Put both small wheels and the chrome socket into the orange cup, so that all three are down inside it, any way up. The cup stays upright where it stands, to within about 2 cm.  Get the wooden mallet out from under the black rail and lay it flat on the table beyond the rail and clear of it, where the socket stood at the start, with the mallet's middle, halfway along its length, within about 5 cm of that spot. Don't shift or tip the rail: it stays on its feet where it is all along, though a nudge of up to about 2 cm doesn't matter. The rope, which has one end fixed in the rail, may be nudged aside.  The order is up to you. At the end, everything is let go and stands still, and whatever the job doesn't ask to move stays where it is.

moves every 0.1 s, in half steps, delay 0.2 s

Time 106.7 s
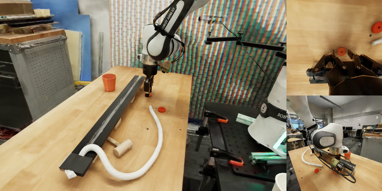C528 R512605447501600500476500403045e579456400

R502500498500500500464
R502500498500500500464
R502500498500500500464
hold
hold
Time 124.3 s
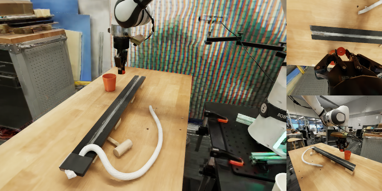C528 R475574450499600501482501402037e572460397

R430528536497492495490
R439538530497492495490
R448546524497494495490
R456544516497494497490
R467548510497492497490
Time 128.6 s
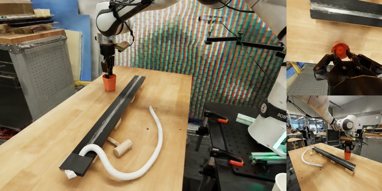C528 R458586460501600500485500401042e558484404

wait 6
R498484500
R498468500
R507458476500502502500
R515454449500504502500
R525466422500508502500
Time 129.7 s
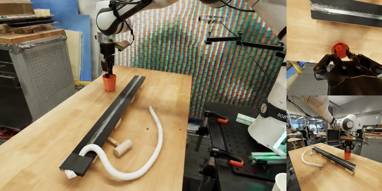C528 R457583460500600500485500401042e559481403

R527478404502512502500
R531492394503514503500
R533502392503516503500
R536506395503518503540
R536504397503518505540
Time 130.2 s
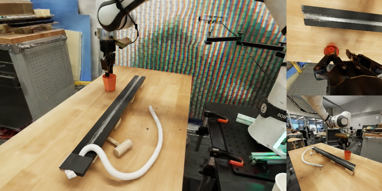C528 R461579445499600500481500402042e563470397

R535502400503518505537
R533500400504520507528
R531500401504520507519
R531500401504520507510
R529498403504520507500
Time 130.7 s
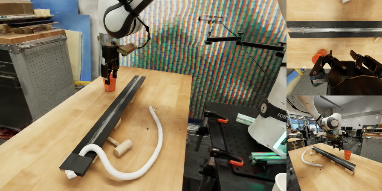C528 R466581429498600501473501404077e567461390

R528498405504520507500
R526498406504520507500
R524498408506522509500
R524496408506522509500
R523496411506520509500
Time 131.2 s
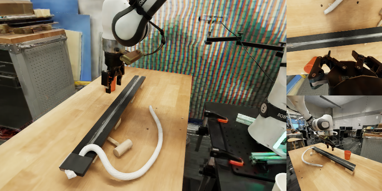C528 R472583409495600502461500408083e572453382

R523496413508518506500
R522496415508518506500
R520496415508518508500
R519496414508518508500
R519496414508518508500
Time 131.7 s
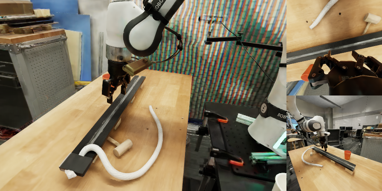C528 R478585391492600504451500413083e575449374

R517496412508516508500
R515494412508516508500
R515494412506514509500
R513494413506514509500
R513496413506514509500
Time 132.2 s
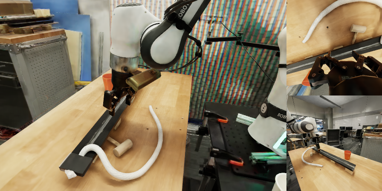C528 R484587374490599508442501418083e578446367

R511498413506512507500
R509500414504512507500
R502498438504508507500
R498502447504506507500
R496504456504502507500
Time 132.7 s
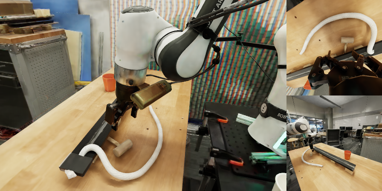C528 R489588357490599510437501423083e580445361

R495506458503502505500
R491506461503502505500
R487508468503500505500
R484512473503500505500
R481516480
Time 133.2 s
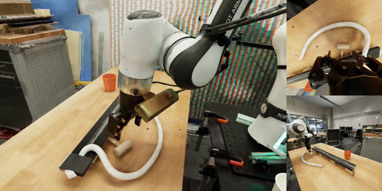C528 R492590350489599510435501424083e580445359

R481518480
R479518482
R478520485
R476520487
R475516489
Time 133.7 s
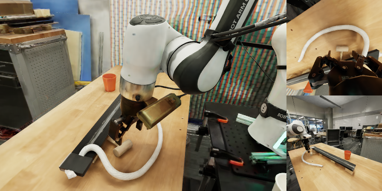C528 R493592348489599511435501424083e579446358

R475512489
R473508490
R473504490
R473504490
R473504490
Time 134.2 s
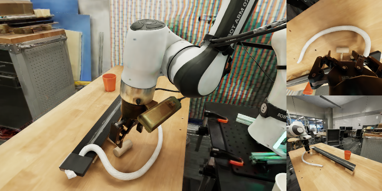C528 R493594348489599511435501424083e578446357

R475504491
R480504494
R487504497
R492502500
hold
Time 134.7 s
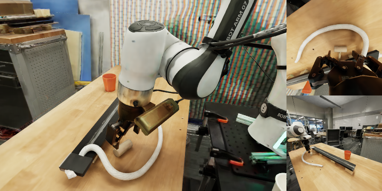C528 R490594347487598512435500424083e577447357

hold
R504498501
R504498501
R504498501
R504498501
R504498501
R504498501
R504498501
R504498501
R504498501
R504498501
R504496501
R502496500
R502496500
R502496500
R495522503
R485550507500502500500
R483560508
R483564506500504500500
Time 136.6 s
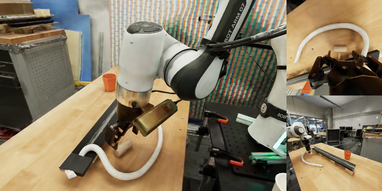C528 R490595348487598512435501424083e575448356

R480556503
R477544497
R477532497
R479526497
R481520496
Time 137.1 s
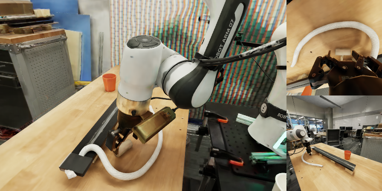C528 R490602349487599512434501425083e571451356

R483518496
R483516496
R483516498
R483516498500502500460
R485516497500500500460
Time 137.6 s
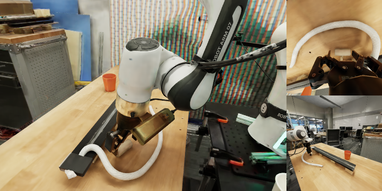C528 R489603349487598512434501425083e570453356

R489512498500500500460
R493508497500500500460
R500504498500500500460
R502504500500500500460
R504504499500500500460
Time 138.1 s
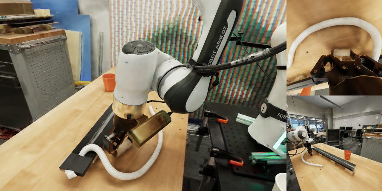C528 R487605349487598512434500425064e568454355

R504504499
R504504499
R504504499
R504504499
R506498499
R508492498
R521486491498498498490
R533482484497496497490
R554474475495494495490
R572468467494492491490
R589462465491494490490
R594454470489496488490
R596452478491498490490
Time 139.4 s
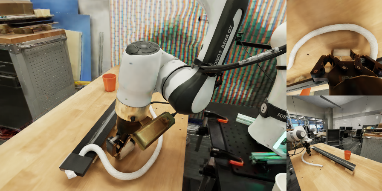C528 R492605344488599510436500423064e570452355

R597450484494500491490
R598456488496502493490
R600460487497504495490
R602458487499508496490
R603456483498510498490
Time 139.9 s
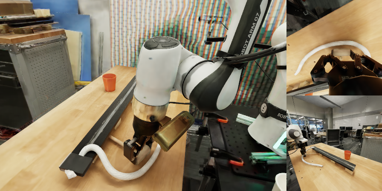C528 R506602339493600506436500423064e578447356

R593436483498508500490
R583420485
R556398495
R540382505502502502490
R516382515504490501490
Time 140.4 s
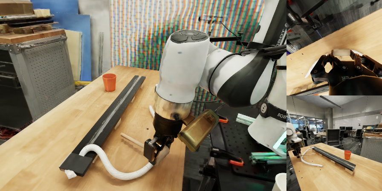C528 R518596336493600505433500426064e589441356

R501388520504480501490
R485410526502466502490
R474428529502456500490
R461450534502448500490
R453464535502446500490
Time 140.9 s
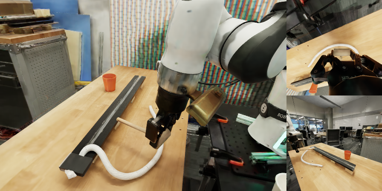C528 R515580337490599507440499420064e602436358

R447474537502446500490
R440484534502444498490
R435492531502444498490
R433498530500444500490
R431502528500444500490
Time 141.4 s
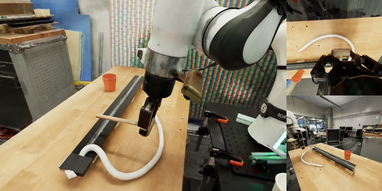C528 R505575343486599505470500405064e601436359

R428502527498444500490
R447500518498460500490
R451498517497462503490
R456496514497464503490
R458494512497464503490
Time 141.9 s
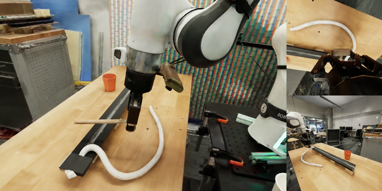C528 R493577348485599501502502400064e592439360

R469492507496474501490
R472492504496476501490
R478492501496478501490
R480492501496480501490
R482490500494482501490
